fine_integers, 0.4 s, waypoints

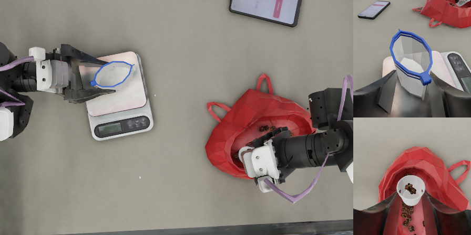R 244 -215 65, -18 66 -73, 96 28 2, 34. L 397 86 57, 6 -100 -3, -100 -6 0, 49. Camera 302 0 706, 2 -9 -100, 2 -100 9
24412,-21540,6527,-14817,-19833,-6087,3448,39658,8616,5736,12755,-12017,12330,4934

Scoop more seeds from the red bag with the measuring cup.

23691,-20885,6726,-14569,-19193,-6275,2425,39657,8618,5746,12768,-12007,12326,4454
